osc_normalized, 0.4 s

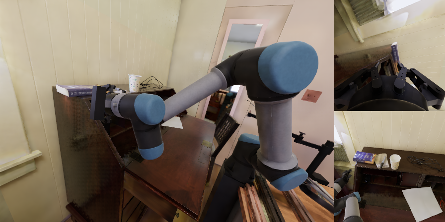R 615 406 261, 96 -14 -23, 19 -24 95, 53. Camera 193 678 422, 39 -86 -32, -87 -46 17

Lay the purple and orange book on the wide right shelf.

[0.224, 0.119, 0.045, -0.171, -0.047, 0.005, -0.26]
